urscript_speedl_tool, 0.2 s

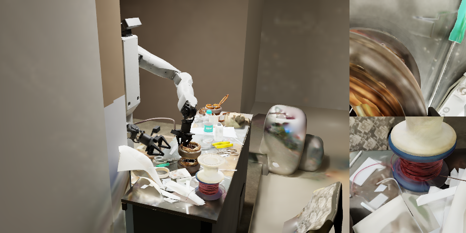R -49 744 1509, 87 37 -33, -36 2 -93, 89. L 43 796 1668, -19 97 -18, -74 -2 67, 29. Camera 928, 0 34 94, 100 0 0

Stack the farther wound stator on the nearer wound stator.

speedl(in_tool([0.000, 0.000, 0.000, 0.00, 0.00, 0.00]), a=5) # right
rq_move(2) # right
speedl(in_tool([0.003, 0.023, 0.059, 0.00, 0.00, 0.00]), a=5) # left
rq_move(255) # left
